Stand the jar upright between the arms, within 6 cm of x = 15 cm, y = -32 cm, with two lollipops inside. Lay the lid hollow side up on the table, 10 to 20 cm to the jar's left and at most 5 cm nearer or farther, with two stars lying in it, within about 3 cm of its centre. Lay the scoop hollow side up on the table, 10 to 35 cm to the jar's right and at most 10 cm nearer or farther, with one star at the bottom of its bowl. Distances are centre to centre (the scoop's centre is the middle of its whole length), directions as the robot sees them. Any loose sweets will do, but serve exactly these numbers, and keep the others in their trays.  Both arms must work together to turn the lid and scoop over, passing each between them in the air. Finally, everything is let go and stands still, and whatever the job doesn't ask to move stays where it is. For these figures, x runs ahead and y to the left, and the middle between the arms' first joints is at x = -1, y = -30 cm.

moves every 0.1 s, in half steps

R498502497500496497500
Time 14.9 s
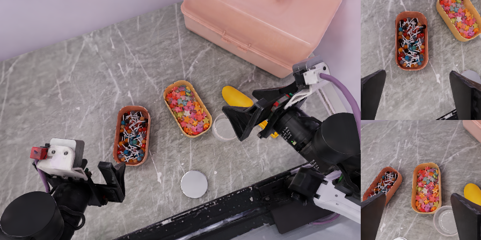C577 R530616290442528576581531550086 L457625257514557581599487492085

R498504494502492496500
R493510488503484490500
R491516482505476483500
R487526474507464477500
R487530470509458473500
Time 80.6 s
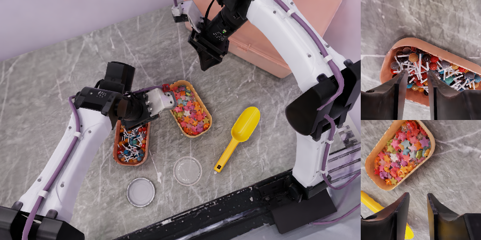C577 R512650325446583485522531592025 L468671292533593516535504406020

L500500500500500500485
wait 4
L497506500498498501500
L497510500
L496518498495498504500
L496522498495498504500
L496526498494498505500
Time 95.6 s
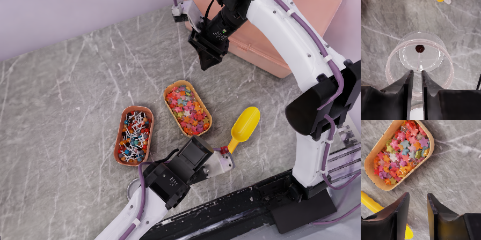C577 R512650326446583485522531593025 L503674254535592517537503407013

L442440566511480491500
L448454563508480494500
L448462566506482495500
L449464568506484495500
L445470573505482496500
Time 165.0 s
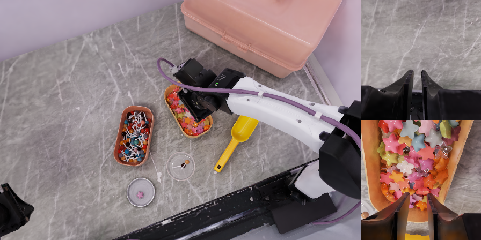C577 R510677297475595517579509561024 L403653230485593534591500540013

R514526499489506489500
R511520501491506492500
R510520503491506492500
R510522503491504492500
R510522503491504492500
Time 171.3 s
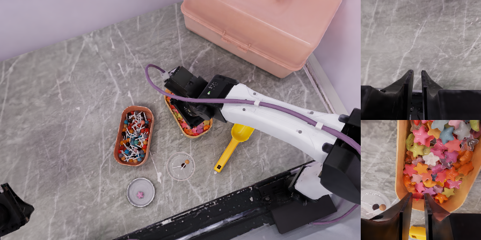C577 R504672291474595517578511562017 L403653230485593534591500540013

R439456454510504503500
R430466440508502504500
R434476438506502501500
R438490437505504496500
R441494437503506495500
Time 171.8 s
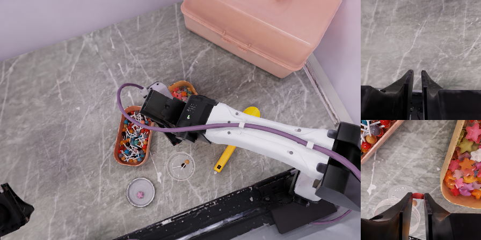C577 R491668278472594518575510565017 L403653230485593534591500540013

R441494434505506496500
R443490433505506496500
R445488433506506498500
R445490433506506498500
R447492432506506498500
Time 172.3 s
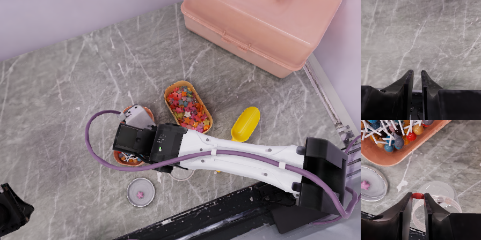C577 R480668264473595517574509567017 L403653230485593534591500540013

R449496431506504495500
R450500430506504495500
R455502433508504497500
R465516439506506495500
R471524449508506497500
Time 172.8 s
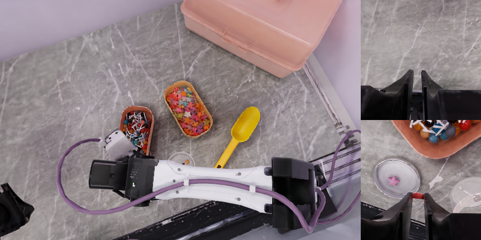C577 R470671249475595517572507569017 L403653230485593534591500540013

R474528460506508498500
R480520475506508498500
R480516485506506501500
R481512489507506502500
R484514492507504502500
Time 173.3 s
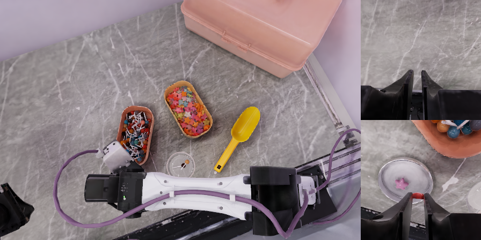C577 R469677244478596517573504568017 L403653230485593534591500540013

R483514491507504502500
R481512492508504504500
R479508493507504505500
R481506495507504505500
R482508496507502505500
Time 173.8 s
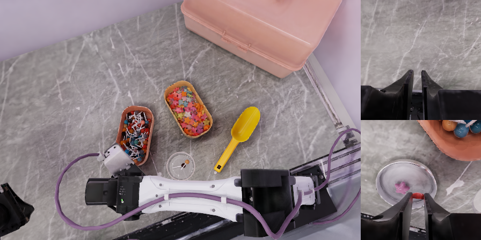C577 R469681243481597517574503568017 L403653230485593534591500540013

R483506498508502504500
R485502497508502504500
R486498498508502504500
R486494498507502505500
R484492500507502505500
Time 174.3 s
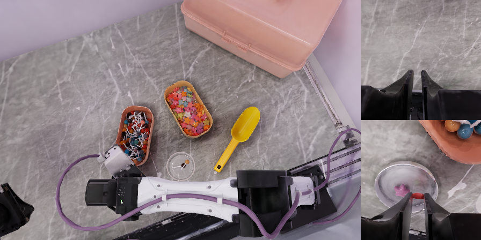C577 R468683242481597518574502568017 L403653230485593534591500540013

R484492500508502507500
R486492501507502505500
R492494499504502505500
R494496502
hold
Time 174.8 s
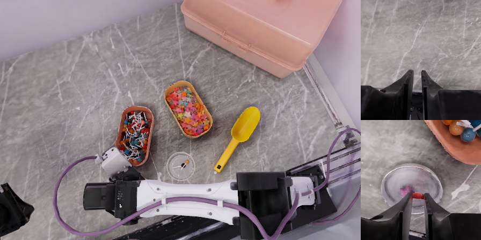C577 R467682242479596521574502567017 L403653230485593534591500540013

hold
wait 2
R503504500
R503508500500500497500
R504514499499500496500
R507522499499500493500
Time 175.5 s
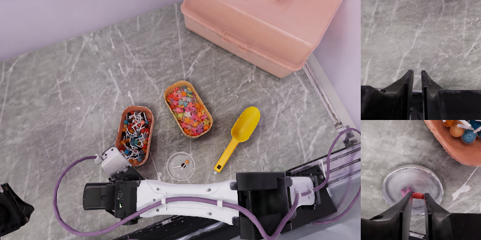C577 R466682242479595521574502567017 L403653230485593534591500540013

R507524499498500491500
R507522499498500491500
R504512499498500494514
R506504498499500496508
R506502498499500496506
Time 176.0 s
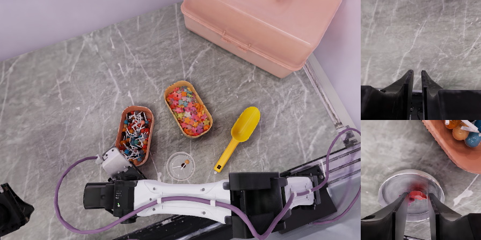C577 R466685242481596521574500567026 L403653230485593534591500540013

R508502497
R507502499
R510504500
R510504500
R506494498499500498500
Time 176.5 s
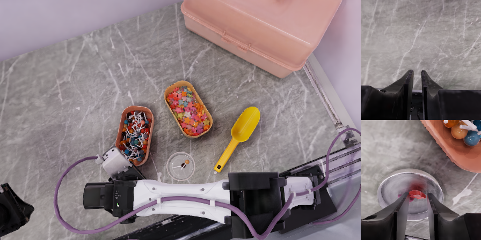C577 R467685242482596521574499567025 L403653230485593534591500540013

R500484497500500503500
R494464499499500508500
R490442500500500516500
R495418514499502521500
R501394524500506526500
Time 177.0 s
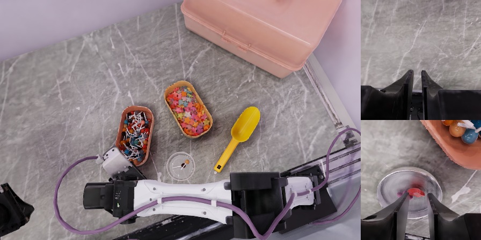C577 R467683242481596521575500567025 L403653230485593534591500540013

R517390548500510526500
R529402569501514524500
R534432570501514517500
R538458572503514513500
R537470570503512513500
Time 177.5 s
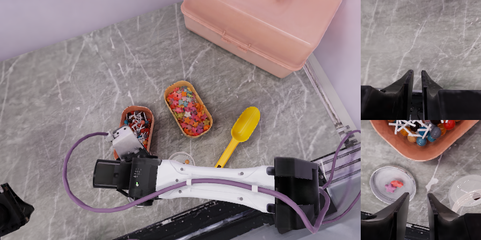C577 R473671254476594523581506559025 L403653230485593534591500540013

R541472572503512513500
R540466580505512516500
R538462584505512519500
R538466582506512518500
R538470582506512518500
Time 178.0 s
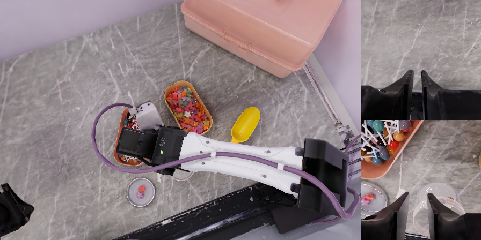C577 R484671269478594527587506548025 L403653230485593534591500540013

R537474580505510516500
R539476579505510516500
R539480579505508516500
R538484574505508516500
R533486568505504516500
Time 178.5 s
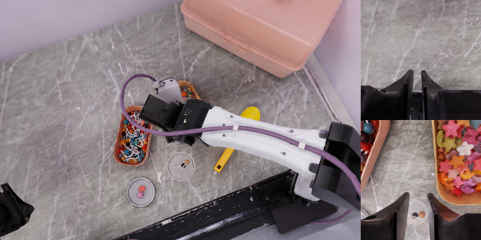C577 R494671284480593531592507538025 L403653230485593534591500540013

R517484548505500516500
R510486538505498516500
R506488531505496516500
R508490529504496515500
R509490531505498513500
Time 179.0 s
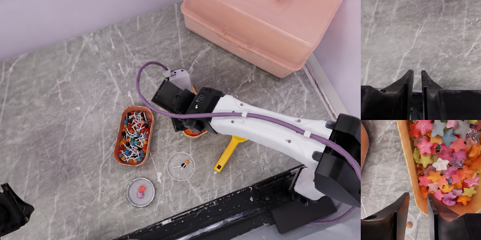C577 R499673292480593532594509534025 L403653230485593534591500540013

R504486528505496513500
R499484518505494513500
R498486517505494513500
R498488514505494513500
R500490516504494512500
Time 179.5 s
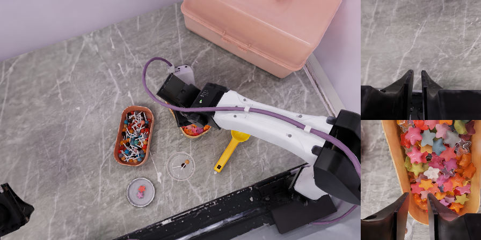C577 R501675295479592532594509534025 L403653230485593534591500540013

R500490516504494512500
R495486514504496512500
R495486509504496512500
R494486505506494511500
R494486505506494511500
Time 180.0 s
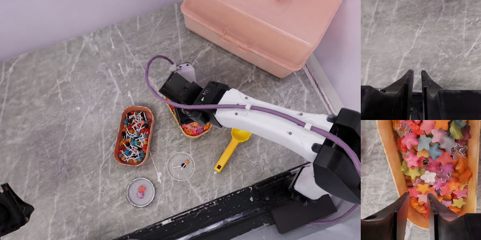C577 R501675296479592533594510534025 L403653230485593534591500540013

R495486504505494509500
R494484505503496510500
R494482505503496510500
R494484505505498509500
R494490502502498506500
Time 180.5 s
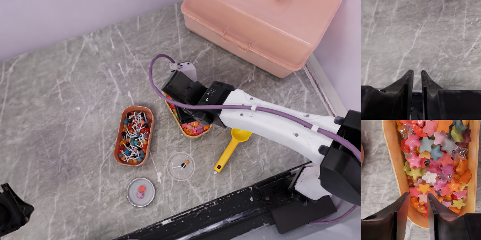C577 R501673297474590534593513536025 L403653230485593534591500540013

hold
R499504498
R502506499
R502506499
R502506499
R502504499
R502504499
R502504499
R502504499
R502504499
R503508500499496496500
R503512500499490496500
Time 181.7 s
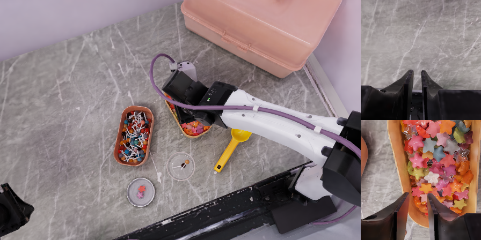C577 R500673297473590534592514537025 L403653230485593534591500540013

R503520500498482491500
R506530501497476490500
R506536501494480489500
R504534499495486491500
R502528499495490494500
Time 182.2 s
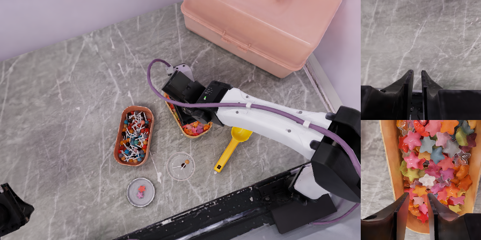C577 R501678296475592529589510545025 L403653230485593534591500540013

R500524500496494495500
R500518500498496497500
R500520500498498497500
R500520500496498495500
R500522500
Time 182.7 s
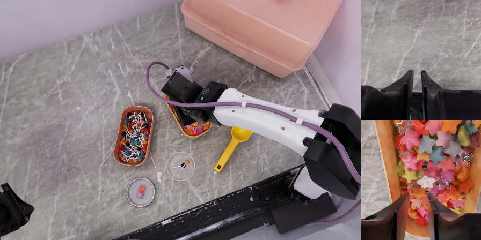C577 R502680296477593527588509546025 L403653230485593534591500540013

R500520500
R498512501
R498506504
R498506504
R498506504
R498506504
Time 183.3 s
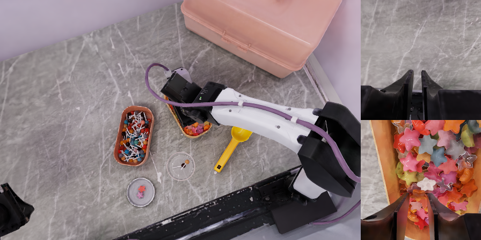C577 R502682295477594526588508547025 L403653230485593534591500540013

R500504503
hold
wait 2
R501500502500500500494
R501500502500500500494
R501500502500500500488
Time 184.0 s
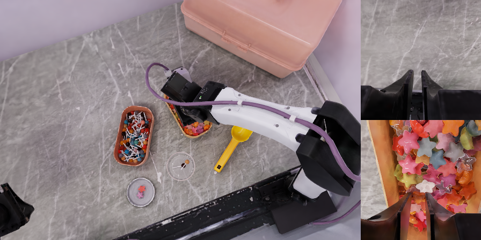C577 R502682296477594526588508547019 L403653230485593534591500540013

R499498498500500500489
R499498498500500500490
R499498498500500500490
R499498498500500500494
R499498498500500500494
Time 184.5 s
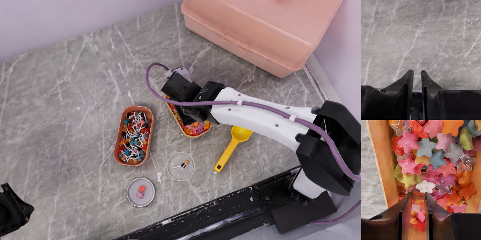C577 R502682296477594526588508547018 L403653230485593534591500540013

R497490500501500502494
R496482501502500503504
R494474502505500506500
R492464503506500508500
R492466503506500508500
R492466503506500508500
R494466502506500508500
R492466503506500508500
R494466502506500508500
R494470502505500506500
R496480501
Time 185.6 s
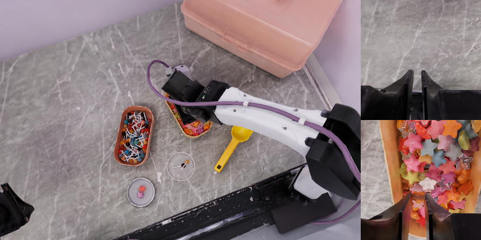C577 R501678297474592528588510547018 L403653230485593534591500540013

R500494500
R502504499
R504506499
R502506499
R501506502
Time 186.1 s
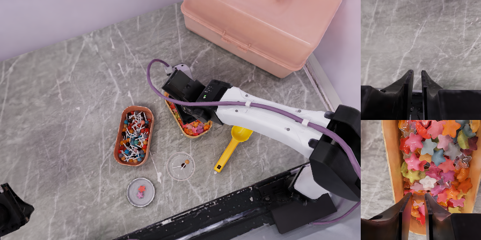C577 R501677297474592529588510547018 L403653230485593534591500540013

R500504500
R500504500
R500504500
R500504500
R500506500
R500498500501500502500
R498490501
R501474502505498506500
R501458502507498509500
R520444497510490510500
R538436493512480506500
R568452483512470499500
R590476478507462489500
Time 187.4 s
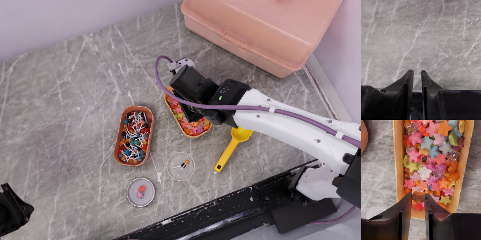C577 R505667297468588534584510554018 L403653230485593534591500540013

R581500477502466486500
R582510472499462483500
R582512469501458482500
R577512468500460484500
R583510470502460486500
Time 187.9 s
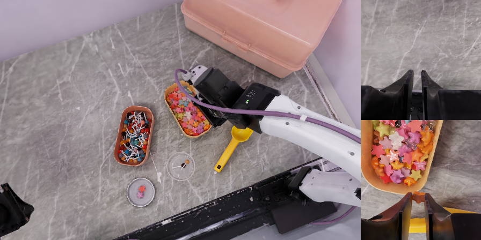C577 R520667294471591530573501569018 L403653230485593534591500540013

R577510472501462489500
R577514472500464487500
R567516473499470488500
R554516475498474491500
R546520474496478495500
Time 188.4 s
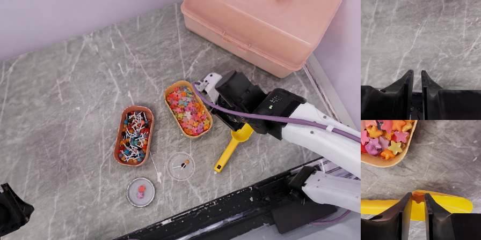C577 R532668292473592529562494579018 L403653230485593534591500540013

R540518476496482495500
R532516480496484498500
R522514483496488498500
R519516482494490499500
R521518481494492499500
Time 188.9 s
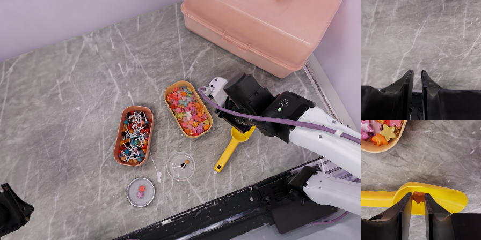C577 R537669291474592528557492582018 L403653230485593534591500540013

R522518480494492502500
R524518482494492502500
R515514483494494502500
R509512485496494501500
R503512485494494502500
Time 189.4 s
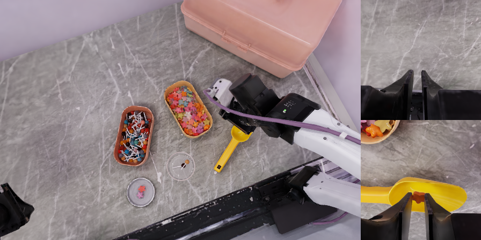C577 R539670290474593527557492582018 L403653230485593534591500540013

R503512485494494502500
R503512485494494502500
R503512485494494502500
R503510488497496502500
R502506493
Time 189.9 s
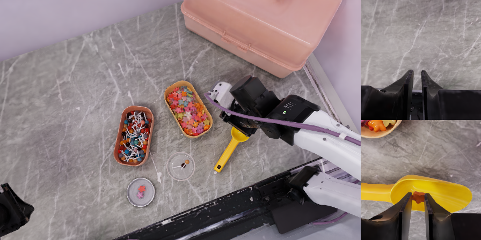C577 R540671288473593525555494584018 L403653230485593534591500540013

hold
R497498502
R495500504
R495500504
R498500504
R498500504
